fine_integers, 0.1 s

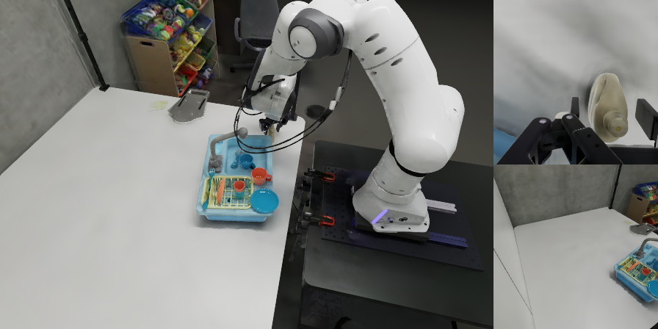R 395 -387 53, 12 -13 -98, -81 -58 -2, 60. Camera 300 543 908, 14 -63 -76, -98 -22 0
39508,-38684,5283,27271,-14093,2511,5989

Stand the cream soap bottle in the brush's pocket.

39310,-38641,5578,27270,-14100,2495,6016
